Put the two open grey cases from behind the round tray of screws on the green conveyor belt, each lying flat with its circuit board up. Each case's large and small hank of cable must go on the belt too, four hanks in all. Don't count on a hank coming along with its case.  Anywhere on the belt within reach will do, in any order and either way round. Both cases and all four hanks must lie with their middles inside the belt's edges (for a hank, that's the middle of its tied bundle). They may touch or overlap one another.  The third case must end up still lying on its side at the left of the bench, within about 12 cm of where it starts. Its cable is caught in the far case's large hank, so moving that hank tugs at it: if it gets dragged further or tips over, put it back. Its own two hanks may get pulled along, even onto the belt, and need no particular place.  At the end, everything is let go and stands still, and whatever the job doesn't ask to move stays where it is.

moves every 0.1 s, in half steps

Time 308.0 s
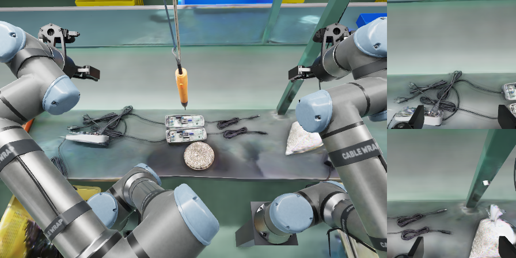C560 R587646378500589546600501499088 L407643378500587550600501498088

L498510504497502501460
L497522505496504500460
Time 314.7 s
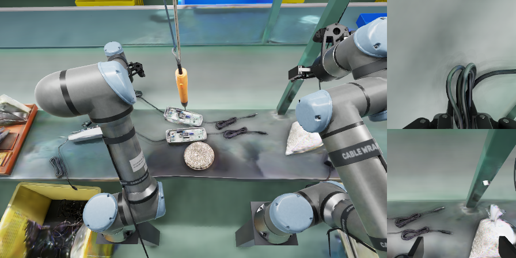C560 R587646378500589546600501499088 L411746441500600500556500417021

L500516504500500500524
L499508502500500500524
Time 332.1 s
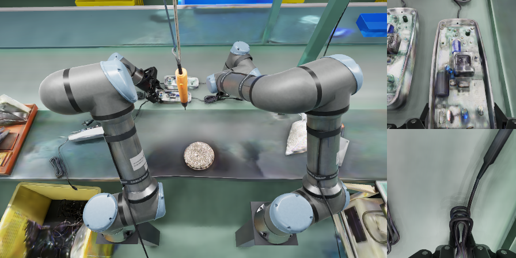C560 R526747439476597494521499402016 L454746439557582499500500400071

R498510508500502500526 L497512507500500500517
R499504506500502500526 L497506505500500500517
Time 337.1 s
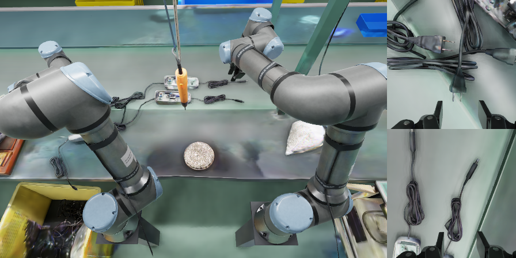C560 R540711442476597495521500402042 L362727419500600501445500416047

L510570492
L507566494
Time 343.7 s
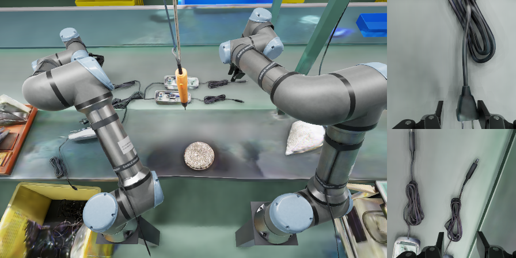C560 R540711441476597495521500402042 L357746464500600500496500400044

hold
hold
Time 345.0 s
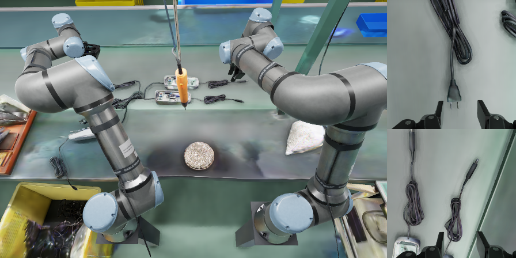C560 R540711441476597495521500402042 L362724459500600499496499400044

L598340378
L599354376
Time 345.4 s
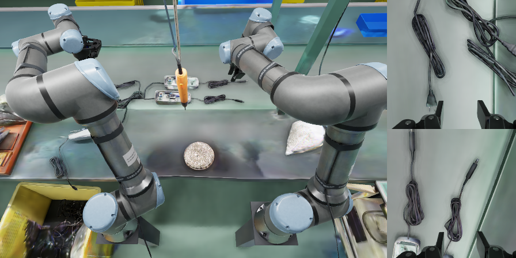C560 R540711441476597495521500402042 L373706445500600499496499400044

L554432430
L534460456
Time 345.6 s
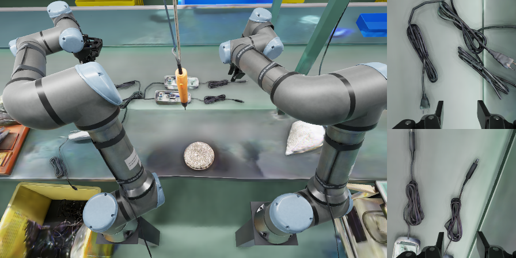C560 R540711441476597495521500402042 L376702441500600499496499400044

L518478475
L510488487
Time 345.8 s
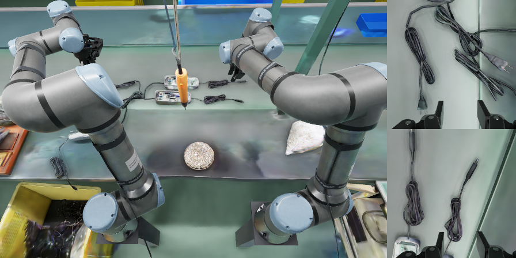C560 R540711441476597495521500402042 L378700439500600499496499400044

L505492494
L503494497
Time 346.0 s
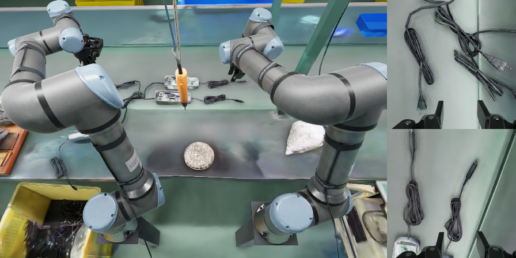C560 R540711441476597495521500402042 L378700438500600499496499400044

L501496498
hold
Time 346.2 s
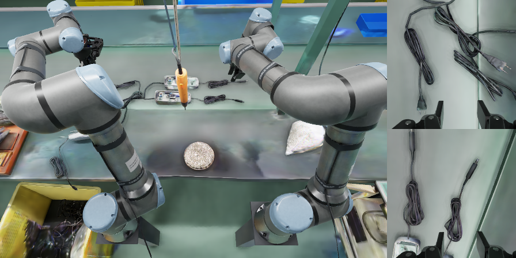C560 R540711441476597495521500402042 L378700438500600499496499400044

hold
hold
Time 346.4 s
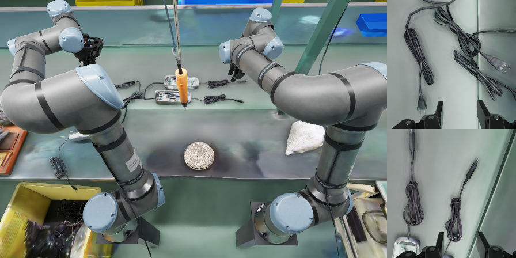C560 R540711441476597495521500402042 L379700438500600499496499400044

hold
hold
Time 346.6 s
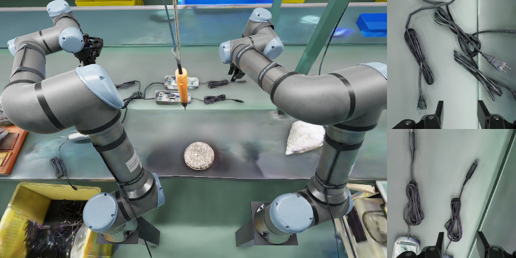C560 R540711441476597495521500402042 L379699438500600500496500400044

hold
hold
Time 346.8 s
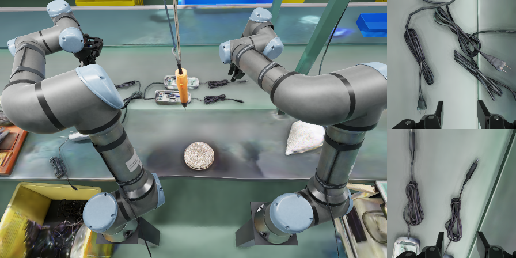C560 R540711441476597495521500402042 L379699438500600500496500400044

hold
hold
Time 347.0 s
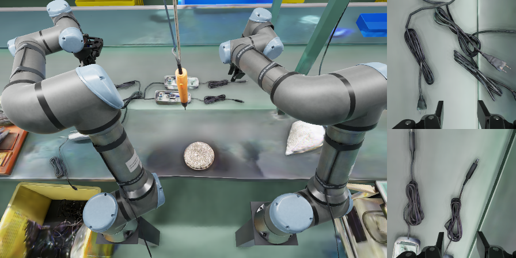C560 R540711441476597495521500402042 L379699438500600500496500400044

hold
hold
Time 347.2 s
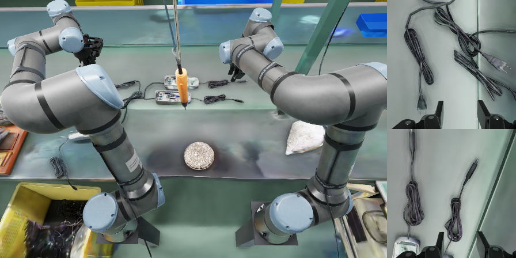C560 R540711441476597495521500402042 L379699438500600500496500400044

hold
hold
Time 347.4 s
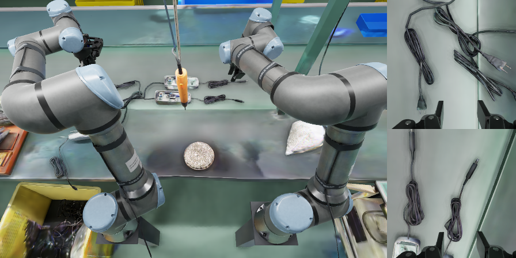C560 R540711441476597495521500402042 L379699438500600500496500400044

done
